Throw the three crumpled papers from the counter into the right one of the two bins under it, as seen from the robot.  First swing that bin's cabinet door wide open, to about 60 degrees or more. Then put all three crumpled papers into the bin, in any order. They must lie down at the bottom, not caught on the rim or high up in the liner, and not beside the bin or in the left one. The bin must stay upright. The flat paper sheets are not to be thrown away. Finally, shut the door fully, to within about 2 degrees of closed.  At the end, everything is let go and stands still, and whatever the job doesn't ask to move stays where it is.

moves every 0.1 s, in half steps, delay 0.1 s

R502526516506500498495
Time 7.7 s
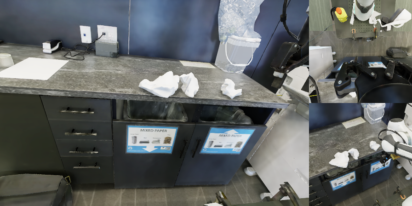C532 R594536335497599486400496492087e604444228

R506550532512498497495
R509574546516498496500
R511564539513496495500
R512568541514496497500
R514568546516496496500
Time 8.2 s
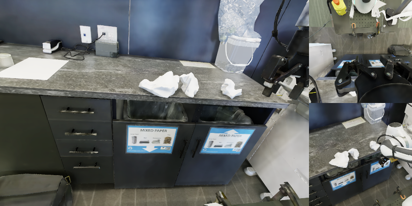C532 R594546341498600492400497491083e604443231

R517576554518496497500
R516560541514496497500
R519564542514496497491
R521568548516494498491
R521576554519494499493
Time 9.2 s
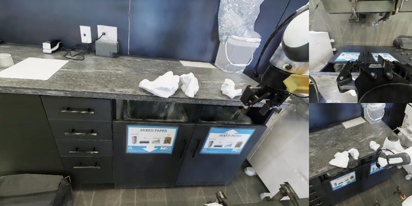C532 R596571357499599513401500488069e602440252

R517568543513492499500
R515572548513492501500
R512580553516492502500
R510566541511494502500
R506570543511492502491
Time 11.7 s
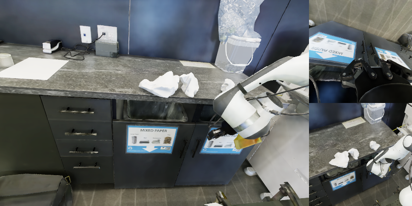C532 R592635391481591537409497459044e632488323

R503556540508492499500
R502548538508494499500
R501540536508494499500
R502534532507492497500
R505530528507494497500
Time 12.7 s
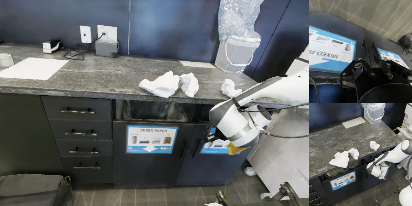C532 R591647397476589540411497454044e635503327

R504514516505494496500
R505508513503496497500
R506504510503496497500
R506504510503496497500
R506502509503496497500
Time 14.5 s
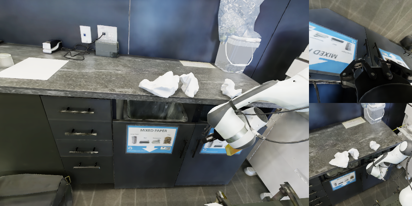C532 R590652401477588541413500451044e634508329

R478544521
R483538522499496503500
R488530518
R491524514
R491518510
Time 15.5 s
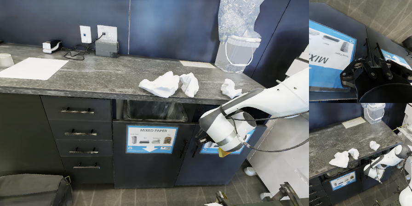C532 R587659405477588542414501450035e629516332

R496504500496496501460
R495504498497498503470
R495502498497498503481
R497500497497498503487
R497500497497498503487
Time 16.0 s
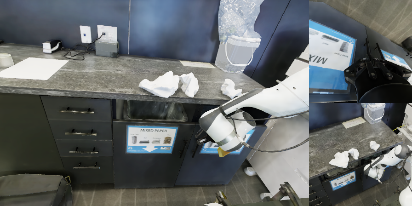C532 R587659405477588541414501449013e629516332

R497500497497498503487
R497500497
R497500497
R497500497
R497500497
R503500469498484501490
R508500439498470501490
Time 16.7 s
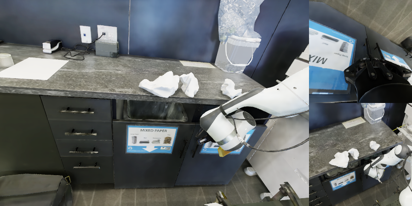C532 R587659405475588540415500448013e631516331

R509500434498472501490
R516500410496466501490
R522500397496460501490
R519500411496466501490
R524500402498464501490
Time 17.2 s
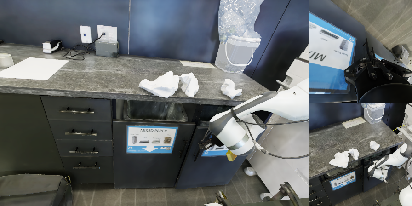C532 R590659394466588533430500429013e641514326

R527500399498462501490
R524500418498468501490
R530500411497464499490
R534500405499460498490
R528500423499468498490
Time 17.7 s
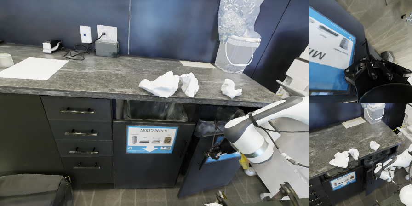C532 R594659382459588525446499416013e650512319

R534500416499464498490
R540500411499460498490
R533500425499466498490
R540500420499468498490
R544500416501466497490
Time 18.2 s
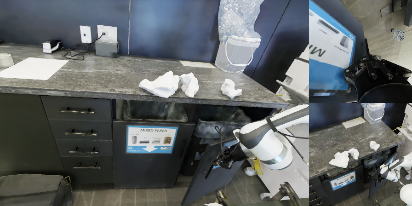C532 R601659368454588514468498405013e659508311

R542500421501468497490
R551500418501468497490
R555500416501470497490
R561500414501470497490
R545500435503478497490e531488453
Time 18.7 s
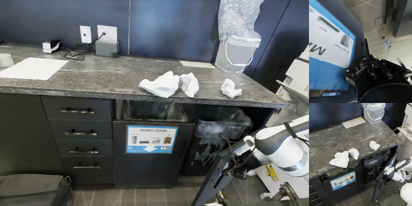C532 R609659355452588506485498401013e664505304

R549500438504480499490e532490451
R552500436504480499490
R559500432502478499490
R546500448502482499490
R550500448502482499490
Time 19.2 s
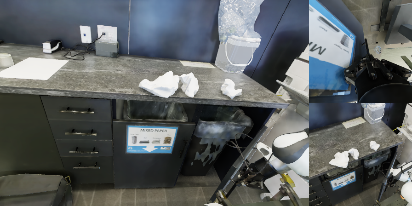C532 R620659344452588499500498400013e669503295

R555500448502482499490
R565500442502480499490
R551500454502484499490
R555500455502486499490
R560500455504488499490
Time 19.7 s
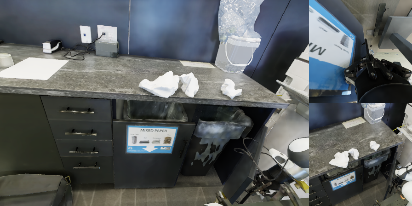C532 R632659335453588492513498401013e673501287

R569500451504486499490
R552500462504490499490
R559500464503490501490
R563500464503490501490
R569500462503488501490
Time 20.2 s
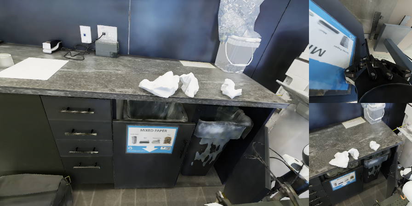C532 R643659328454588489521498402013e675499282

R555500470502492499490
R551500476504492499490
R542500481504492499490
R537500484503492501490
R533500485503494501490
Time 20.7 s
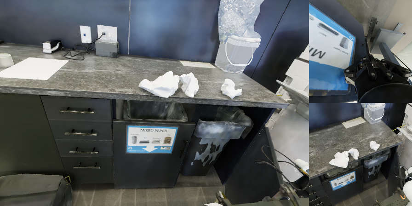C532 R655659323454588485528498404013e676499277

R527500487
R520500490504498500490
R514500492
R510500494503498501490
R510500494
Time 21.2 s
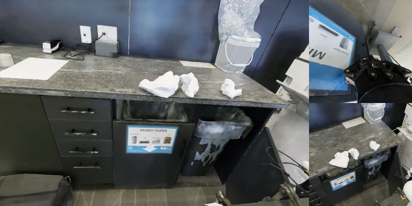C532 R659659321455588484530498405013e676499276

R512500493503498501490
R507500495
hold
R497500497
R493500498
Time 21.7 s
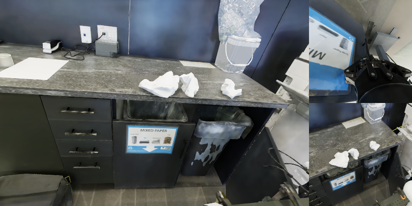C532 R662659321455588484531498405013e677499276

R493500498
R493500498
R491500499
R491500499
R491500499
R491500499
R491500499
R491500499
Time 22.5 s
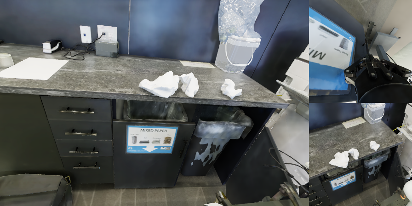C532 R662659321455588484531499405013e677500275

R491500499
R493500498
R493500498
R495500498
R497500499502498499514
R500500500502498499514
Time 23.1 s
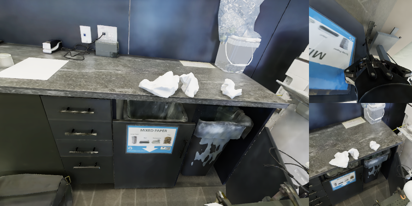C532 R662659321455588485530499405013e677500274

R500500500502498499518
R505500507502500499509
R509500512
R508500516
R508500514
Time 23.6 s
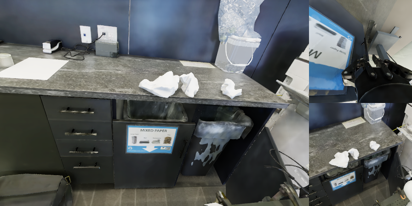C532 R661659319454587485531500405031e677500273

R508500514
R508500514
R508500514
R505500513
R502500510
R510462513
R517424517
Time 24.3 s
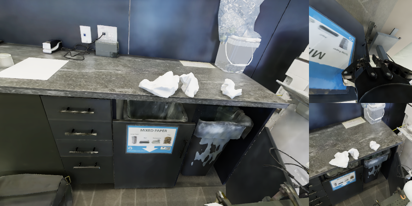C532 R662659321455588485531500405031e676498274

R524388523499504498504
R524362518499506498500
R510350520502516493506
R493350520504526488500
R475358523504536483505
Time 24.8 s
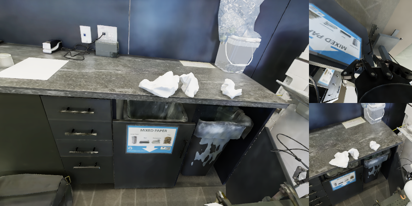C532 R667640332457590492525504403037e672486272

R464368529505544479500
R452380532503548475505
R444390533501552476500
R430402536498554477507
R420410538495556481505
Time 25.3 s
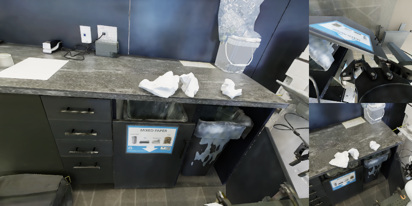C532 R658617346469595509494508400046e659466271

R420428531494552485509
R423442528493548488505
R428452524494544490500
R430462523497542493506
R430468525498540494506
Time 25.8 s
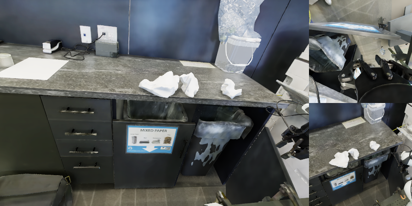C532 R641608356475596515468507405057e646457277

R429472526498540494500
R450478515498532494500
R448476516500532496505
R445474519501534497505
R437472525502536499500
